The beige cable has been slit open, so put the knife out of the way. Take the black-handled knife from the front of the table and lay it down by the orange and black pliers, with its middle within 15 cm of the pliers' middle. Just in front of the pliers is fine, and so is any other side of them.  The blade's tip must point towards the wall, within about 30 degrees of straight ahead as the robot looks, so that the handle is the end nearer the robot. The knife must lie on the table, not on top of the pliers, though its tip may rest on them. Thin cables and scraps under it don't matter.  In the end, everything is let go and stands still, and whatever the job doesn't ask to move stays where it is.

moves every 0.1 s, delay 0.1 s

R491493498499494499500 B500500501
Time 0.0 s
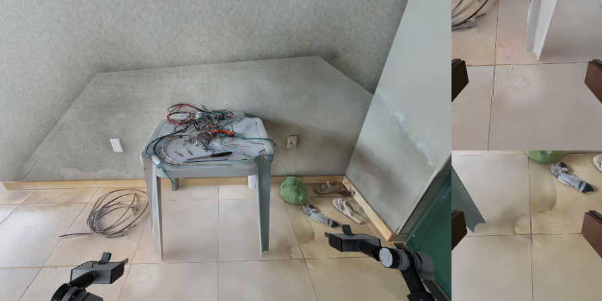C532 R614698399499565576600502500075e621665259 L386714381501567574600500499074e378668241 E500532

R481486495498489498500
R475480494498485497500
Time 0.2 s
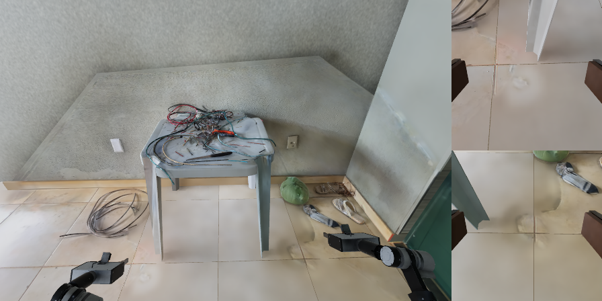C532 R611696398495567574600501506075e623664260 L386714381501567574600500499074e378668241 E500532

R471476493498482496500
R471475494499482496500
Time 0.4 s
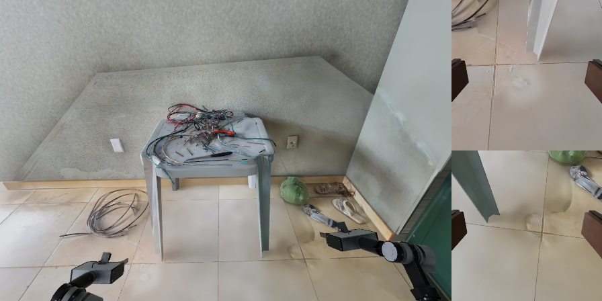C532 R605692396487568572598499519075e625663262 L386714381501567574600500499074e378668241 E500532

R470476494498482496500
R470476493498482496500
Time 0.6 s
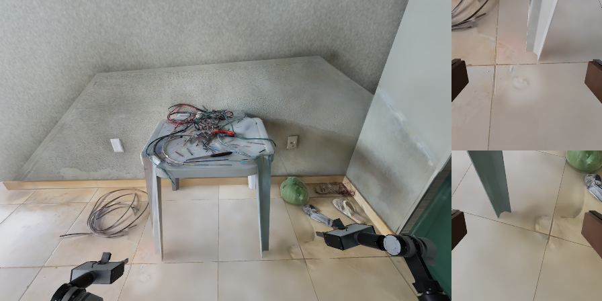C532 R598687395479570568594496533075e628662265 L386714381501567574600500499074e378668241 E500532

R470474494498482497500
R470475493498481497500
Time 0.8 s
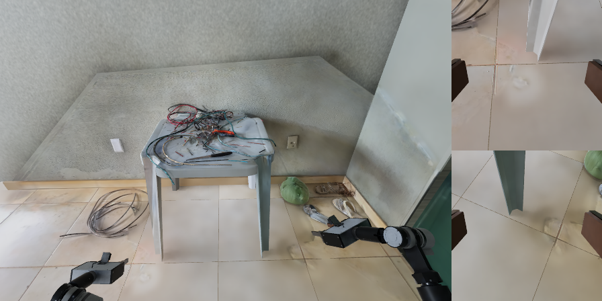C532 R592682393472572563589495546075e630660269 L386714381501567574600500499074e378668241 E500532

R470475494498481496500
R471476494498482496493
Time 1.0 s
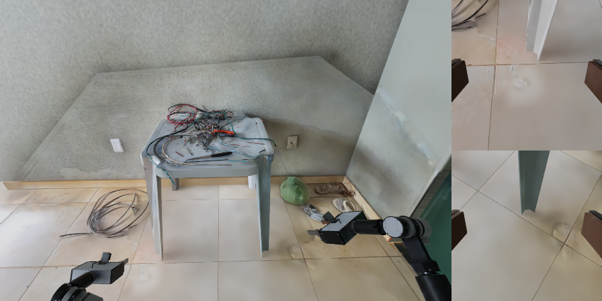C532 R585676391465574557581494558075e631658275 L386714381501567574600500499074e378668241 E500532

R471475494499483497493
R470475493498482497493
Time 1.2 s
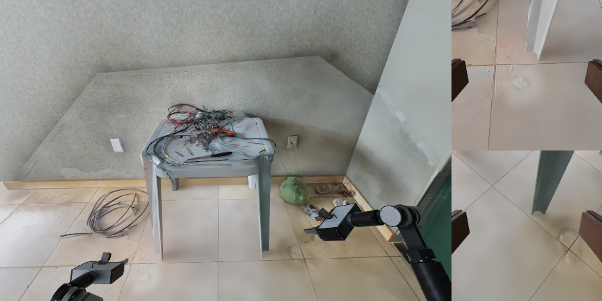C532 R579671389459576551572493569071e632655282 L386714381501567574600500499074e378668241 E500532

R469475493498481496494
R469475494498482496493
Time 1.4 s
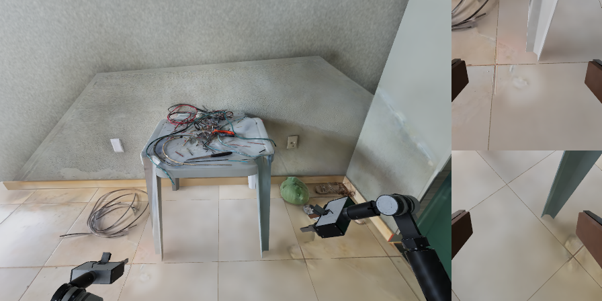C532 R572666387455578543561492579067e630651288 L386714381501567574600500499074e378668241 E500532

R469475494498482497495
R469475493498482497494
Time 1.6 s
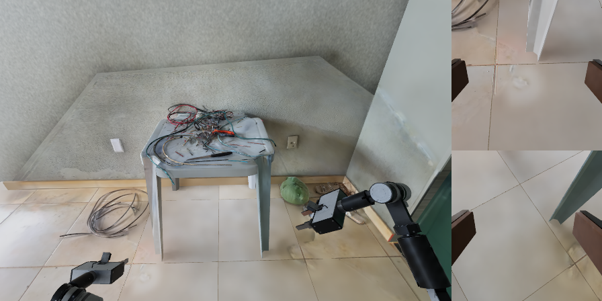C532 R565661386451580535549492587063e628647295 L386714381501567574600500499074e378668241 E500532

R469476493498482497495
R469475493498481497494
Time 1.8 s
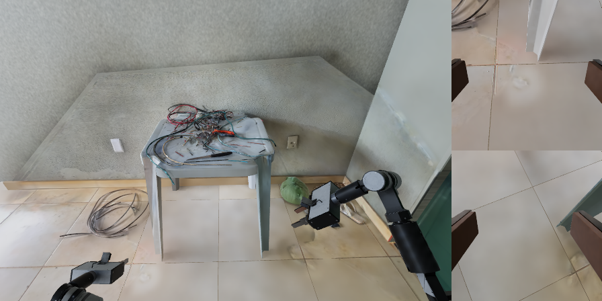C532 R559656384449582526537493593060e625643302 L386714381501567574600500499074e378668241 E500532

R470475493498482496495
R469475493498482496493
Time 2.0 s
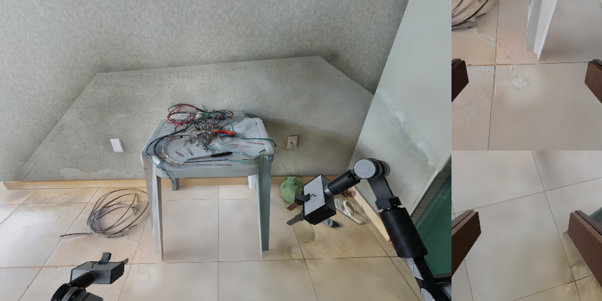C532 R552651382448584517523494597056e621637309 L386714381501567574600500499074e378668241 E500532

R469475493498481497494
R469475493498482497500
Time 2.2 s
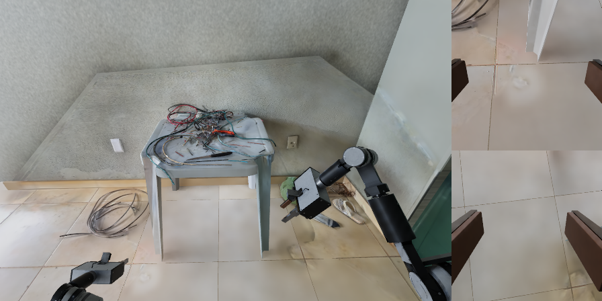C532 R546646380449585508509496600052e616631315 L386714381501567574600500499074e378668241 E500532

R469476492498482496500e465470523
R473479493498484497500e466473518
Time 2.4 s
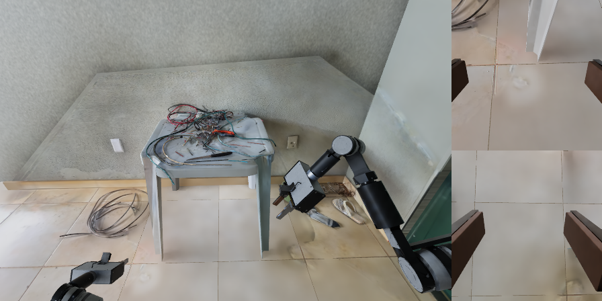C532 R540641379451587500495497600051e611624321 L386714381501567574600500499074e378668241 E500532

R476481494498487498500
R487490497499493499500
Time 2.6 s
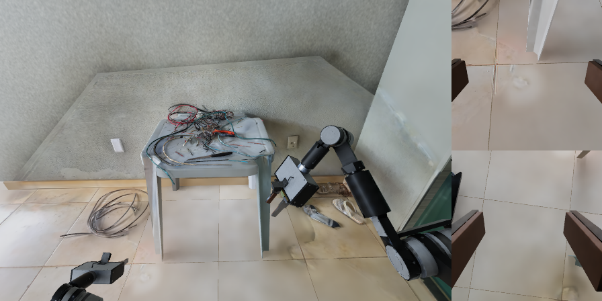C532 R534636377453588493483499599051e604619324 L386714381501567574600500499074e378668241 E500532

R497497500
hold
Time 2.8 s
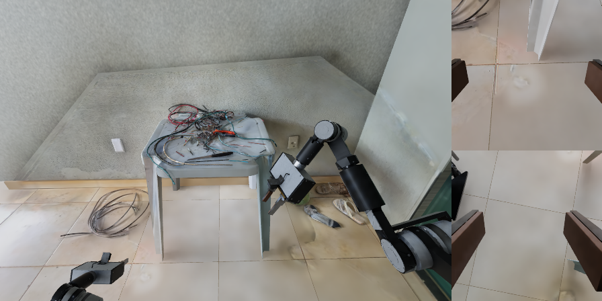C532 R532634377454588490480500598051e602616326 L386714381501567574600500499074e378668241 E500532

hold
B505502500
B509503500
B514505500
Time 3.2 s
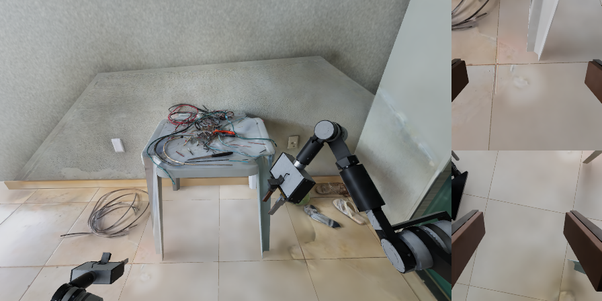C532 R532634377454588490480500598051e602616326 L386714381501567574600500499074e378668241 E500532

B517506500
B519507500
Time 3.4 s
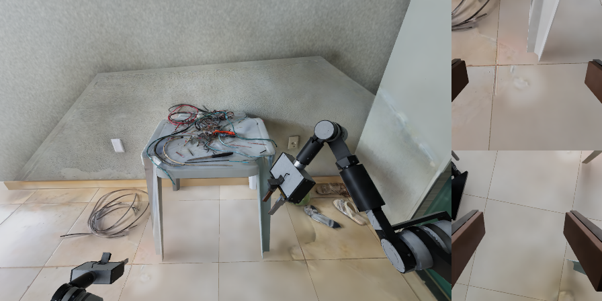C532 R532634377454588490480500598051e602616326 L386714381501567574600500499074e378668241 E500532

B519508500
B520508500
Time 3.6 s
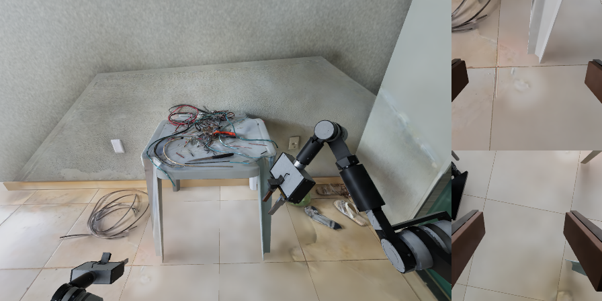C532 R532634377454588490480500598051e602616326 L386714381501567574600500499074e378668241 E500532

B520508500
B520508500
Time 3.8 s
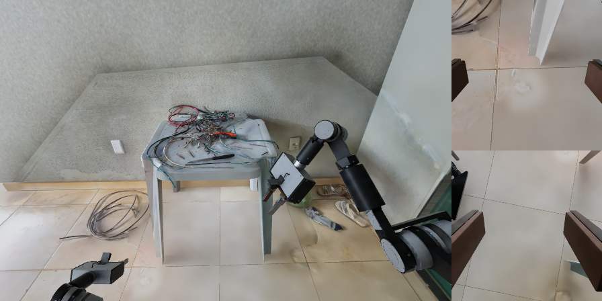C532 R532634377454588490480500598051e602616326 L386714381501567574600500499074e378668241 E500532

B519508500
B519508500
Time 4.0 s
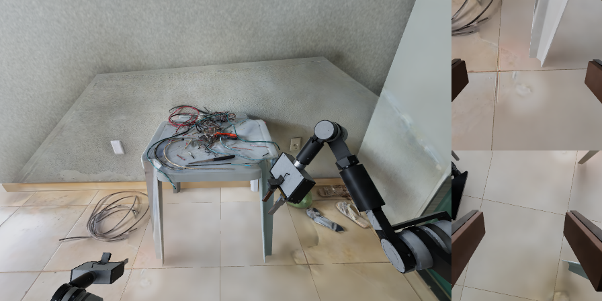C532 R532634377454588490480500598051e602616326 L386714381501567574600500499074e378668241 E500532

B519508500
B519508500
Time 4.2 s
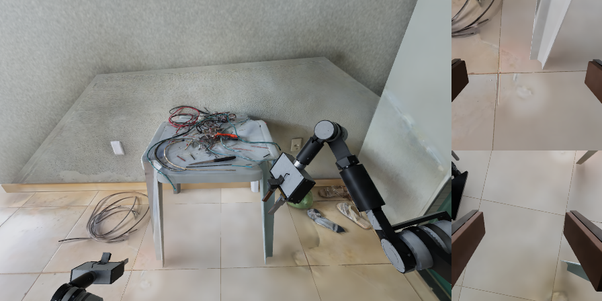C532 R532634377454588490480500598051e602616326 L386714381501567574600500499074e378668241 E500532

B519508500
B520508500
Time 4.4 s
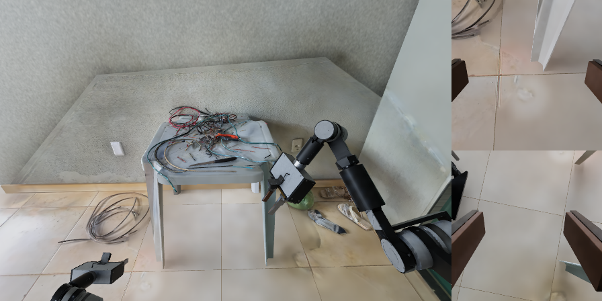C532 R532634377454588490480500598051e602616326 L386714381501567574600500499074e378668241 E500532

B520508500
B520508500
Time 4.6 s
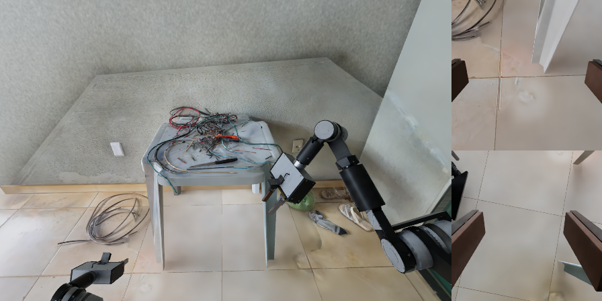C532 R532634377454588490480500598051e602616326 L386714381501567574600500499074e378668241 E500532

B519508500
B519508500
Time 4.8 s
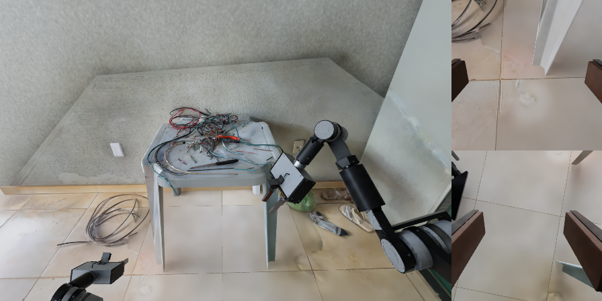C532 R532634377454588490480500598051e602616326 L386714381501567574600500499074e378668241 E500532

B519508500
B519508500
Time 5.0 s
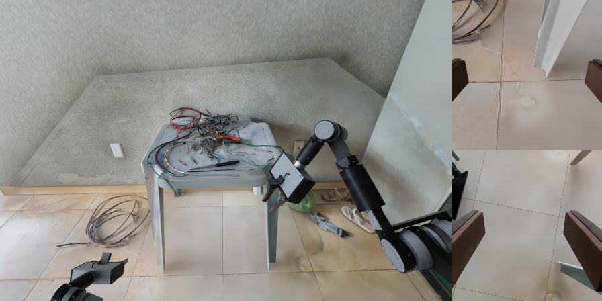C532 R532634377454588490480500598051e602616326 L386714381501567574600500499074e378668241 E500532

B520508500
B520508500
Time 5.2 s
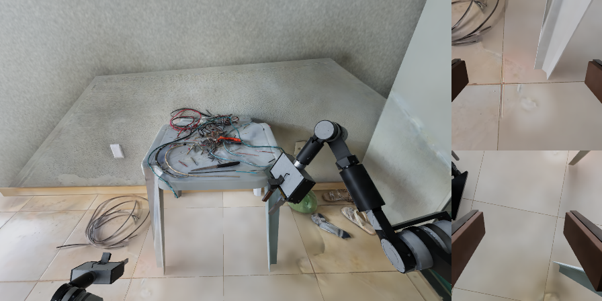C532 R532634377454588490480500598051e602616326 L386714381501567574600500499074e378668241 E500532

B520508500
B519508500
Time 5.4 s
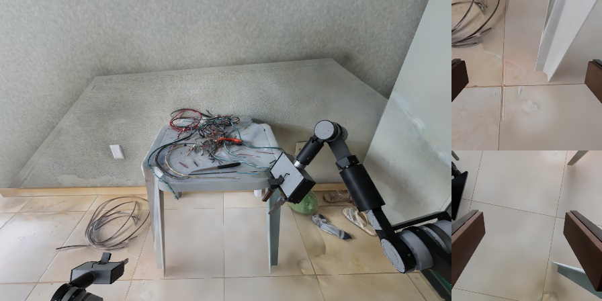C532 R532634377454588490480500598051e602616326 L386714381501567574600500499074e378668241 E500532

B519508500
B519508500
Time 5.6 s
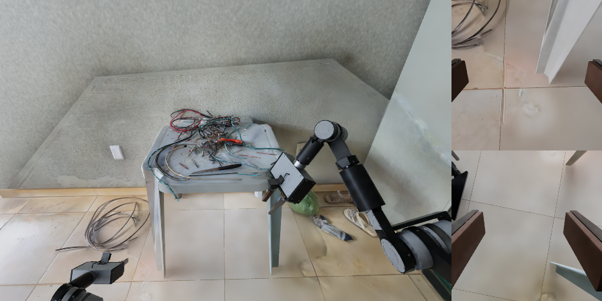C532 R532634377454588490480500598051e602616326 L386714381501567574600500499074e378668241 E500532

B519508500
B519508500
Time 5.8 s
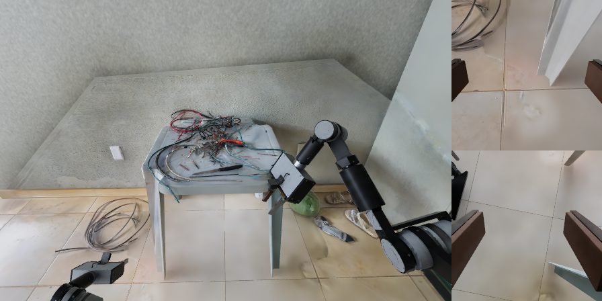C532 R532634377454588490480500598051e602616326 L386714381501567574600500499074e378668241 E500532

B519508500
B519508500
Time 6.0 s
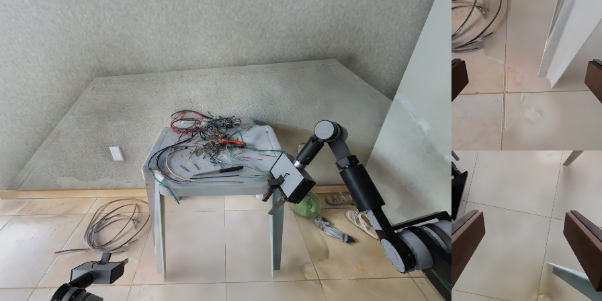C532 R532634377454588490480500598051e602616326 L386714381501567574600500499074e378668241 E500532

B520508500
B520508500
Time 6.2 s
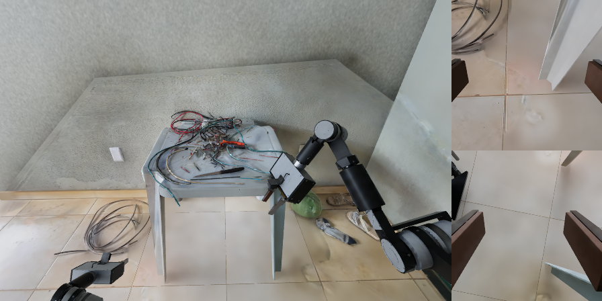C532 R532634377454588490480500598051e602616326 L386714381501567574600500499074e378668241 E500532

B520508500
B520508500
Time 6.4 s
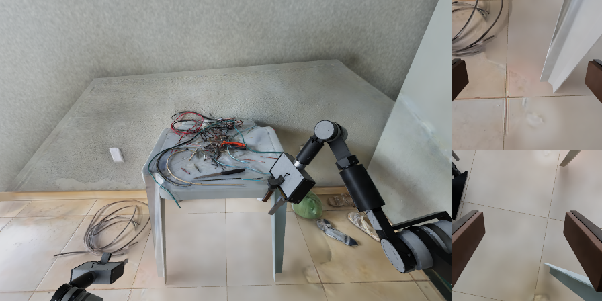C532 R532634377454588490480500598051e602616326 L386714381501567574600500499074e378668241 E500532

B519508500
B519508500
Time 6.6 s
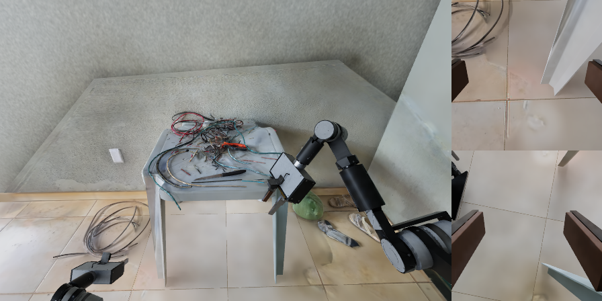C532 R532634377454588490480500598051e602616326 L386714381501567574600500499074e378668241 E500532

B519508500
B519507500
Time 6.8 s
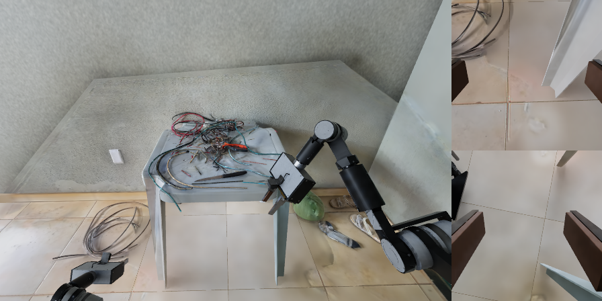C532 R532634377454588490480500598051e602616326 L386714381501567574600500499074e378668241 E500532

B519507500
B519508500
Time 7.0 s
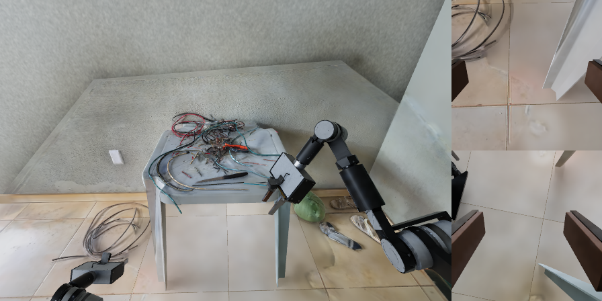C532 R532634377454588490480500598051e602616326 L386714381501567574600500499074e378668241 E500532

B519508500
B519508500
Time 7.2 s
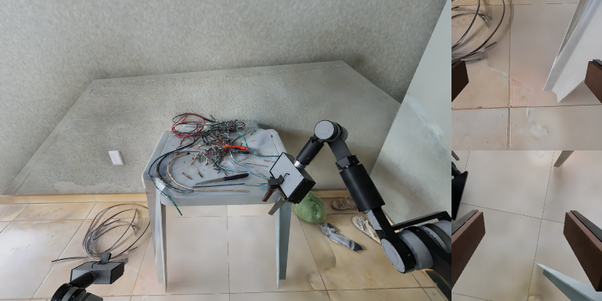C532 R532634377454588490480500598051e602616326 L386714381501567574600500499074e378668241 E500532

B520508500
B520508500
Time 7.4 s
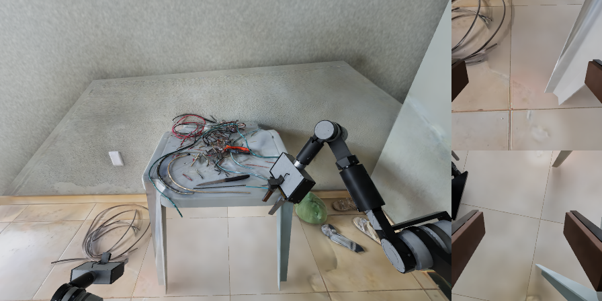C532 R532634377454588490480500598051e602616326 L386714381501567574600500499074e378668241 E500532

B520508500
B520508500
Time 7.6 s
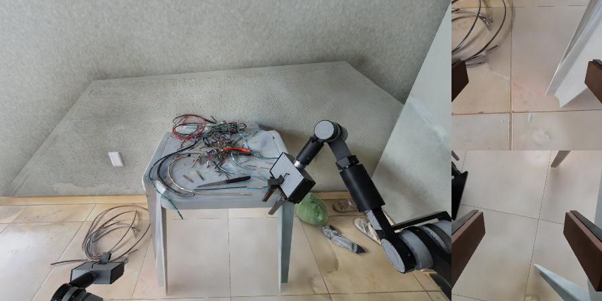C532 R532634377454588490480500598051e602616326 L386714381501567574600500499074e378668241 E500532

B519508500
B519508500
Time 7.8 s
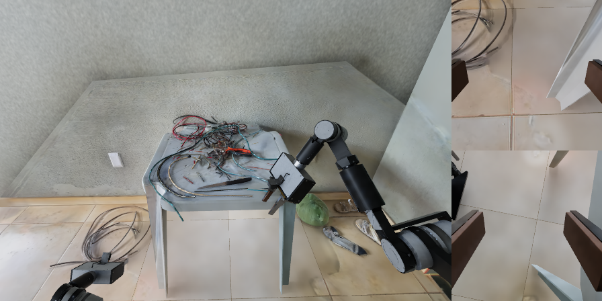C532 R532634377454588490480500598051e602616326 L386714381501567574600500499074e378668241 E500532

B519508500
B519508500
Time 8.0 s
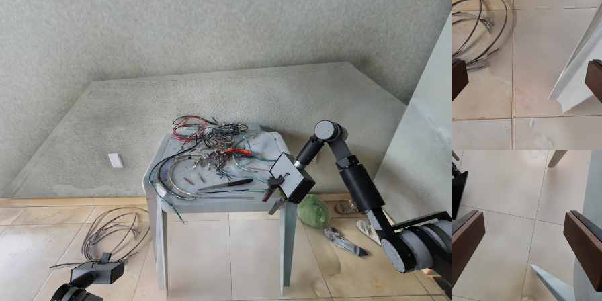C532 R532634377454588490480500598051e602616326 L386714381501567574600500499074e378668241 E500532

B519508500
B519508500
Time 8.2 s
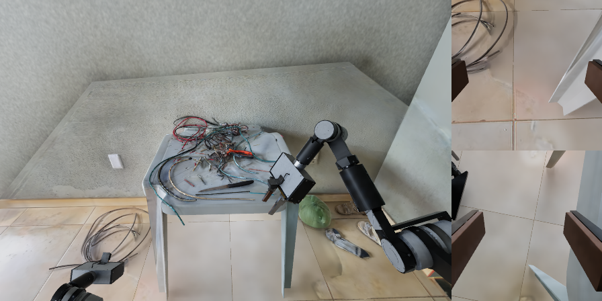C532 R532634377454588490480500598051e602616326 L386714381501567574600500499074e378668241 E500532

B519508500
B520508500
